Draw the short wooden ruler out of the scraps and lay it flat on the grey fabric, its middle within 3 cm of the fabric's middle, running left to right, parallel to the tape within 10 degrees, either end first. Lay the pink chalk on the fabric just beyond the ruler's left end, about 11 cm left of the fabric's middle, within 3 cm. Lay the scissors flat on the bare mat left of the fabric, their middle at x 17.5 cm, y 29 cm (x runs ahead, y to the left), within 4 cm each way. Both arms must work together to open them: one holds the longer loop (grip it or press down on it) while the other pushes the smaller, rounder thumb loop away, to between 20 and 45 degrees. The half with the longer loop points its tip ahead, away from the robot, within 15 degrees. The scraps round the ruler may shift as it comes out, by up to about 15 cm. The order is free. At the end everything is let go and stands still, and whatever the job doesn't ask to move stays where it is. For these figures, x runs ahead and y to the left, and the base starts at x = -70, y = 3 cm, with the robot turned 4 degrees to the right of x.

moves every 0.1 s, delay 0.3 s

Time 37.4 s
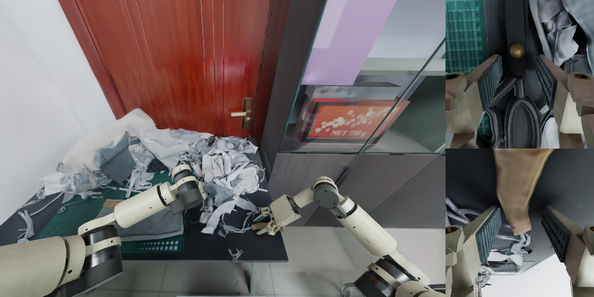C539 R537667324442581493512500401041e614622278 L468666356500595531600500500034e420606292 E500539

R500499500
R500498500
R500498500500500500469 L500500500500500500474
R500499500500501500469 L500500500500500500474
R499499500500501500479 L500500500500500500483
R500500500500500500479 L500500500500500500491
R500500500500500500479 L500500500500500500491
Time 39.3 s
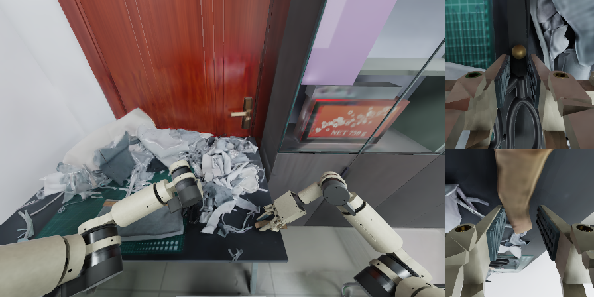C539 R540659324442581493512500401031e616621279 L468658353500595530600500500018e420605292 E500539

R480481492500515501490 L507480481501515500490
R480480492500515500490 L507480481500516500490
R480479492500515500490 L507480482500515500490
R480480492500515501490 L506480482501515500490
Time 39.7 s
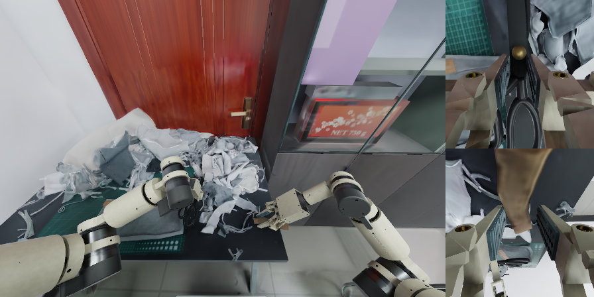C539 R535649322441581505492500400031e614622278 L471648345506595530598500481018e419605292 E500539

R480480492500515501490 L506479481501516500490
R488488495500508500490 L504488489500509500490
R497497498 L502497498
hold
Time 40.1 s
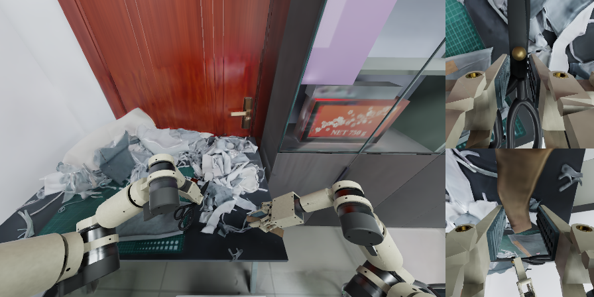C539 R527640318444581518469500405031e606623277 L473640337512595528591500459018e419604293 E500539

hold
hold
B503504504
B505508509
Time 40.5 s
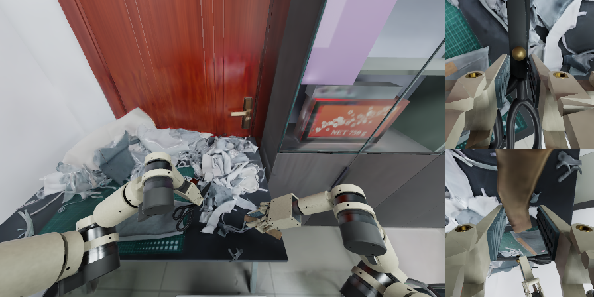C539 R525638317445581520465500406031e602623278 L474638335514595528589500455018e418603294 E500539

B507513512
B508517515
B508518516
B508519517
B508518517
B509518517
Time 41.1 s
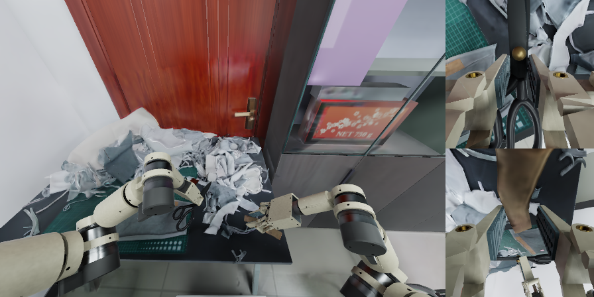C539 R525638317445581520465500406031e602623277 L474638335514595528589500455018e419603294 E500539

B509518517
B509519516
B509519517
B508519517
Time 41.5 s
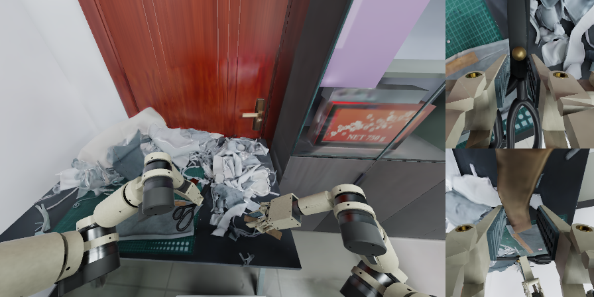C539 R525638317445581520465500406031e602623277 L474638335514595528589500455018e419603294 E500539

B508519517
B508518517
B509518517
B509518517
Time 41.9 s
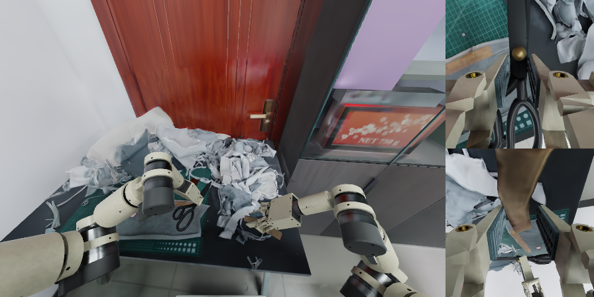C539 R525638317445581520465500406031e602623277 L474638335514595528589500455018e419603294 E500539

B509518517
B509518517
B509518517
B508519517
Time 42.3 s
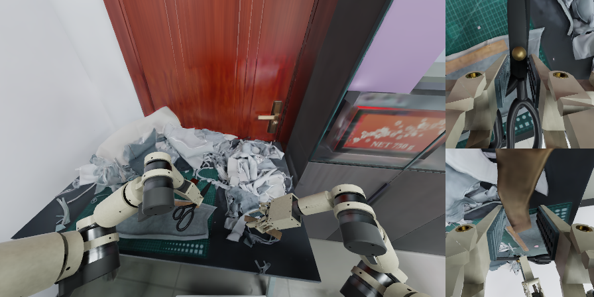C539 R525638317445581520465500406031e602623277 L474638335514595528589500455018e419603294 E500539

B508519517
B508519516
B509518516
B509518517
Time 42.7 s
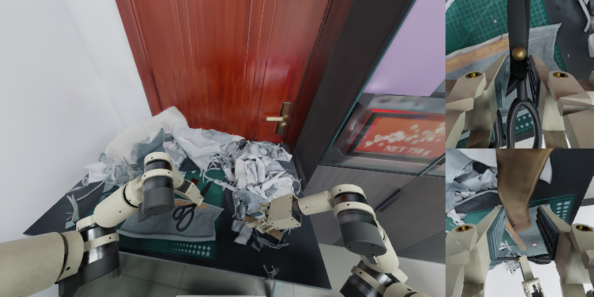C539 R525638317445581520465500406031e602623277 L474638335514595528589500455018e419603294 E500539

B509518517
B509518517
B509518517
B509518517
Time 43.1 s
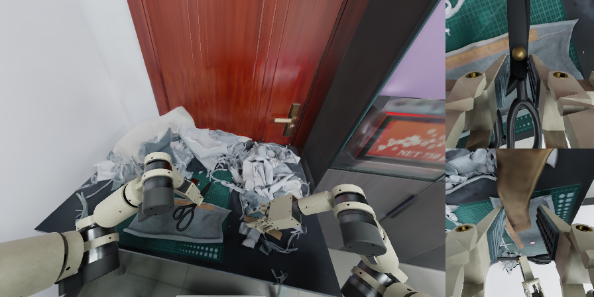C539 R525638317445581520465500406031e602623277 L474638335514595528589500455018e419603294 E500539

B509518517
B508519517
B508519517
B508519517
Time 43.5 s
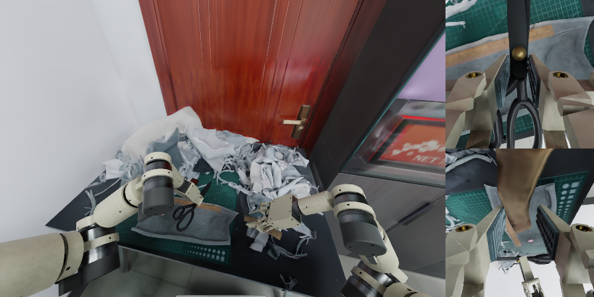C539 R525638317445581520465500406031e602623277 L474638335514595528589500455018e419603294 E500539

B509518517
B509518517
B509518517
B509518517
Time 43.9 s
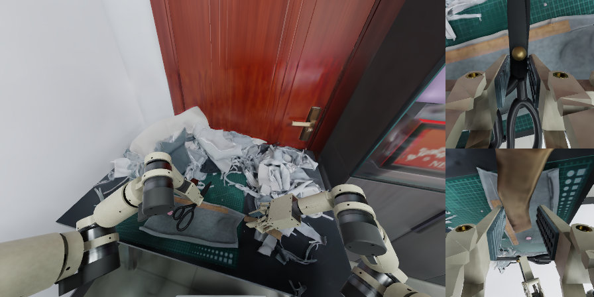C539 R525638317445581520465500406031e602623277 L474638335514595528589500455018e419603294 E500539

B509518516
B509518516
B509518517
B509518517
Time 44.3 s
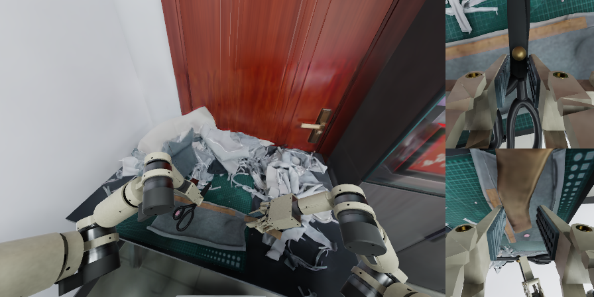C539 R525638317445581520465500406031e602623277 L474638335514595528589500455018e419603294 E500539

B509518517
B509518517
B509518517
B509518517
